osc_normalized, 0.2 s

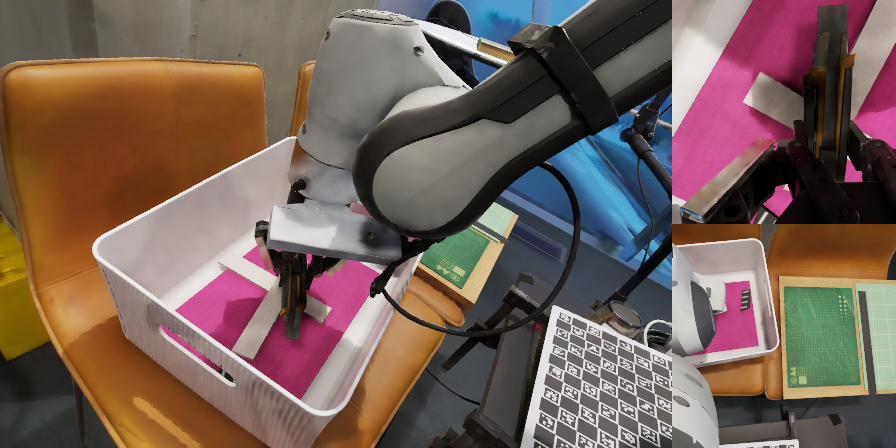R 627 132 60, 1 -1 -100, 74 67 0, 34. Camera 455 442 440, 33 -73 -60, -77 -57 27

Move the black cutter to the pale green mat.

[0.003, 0.001, 0.101, 0.000, 0.000, 0.000, 0.99]
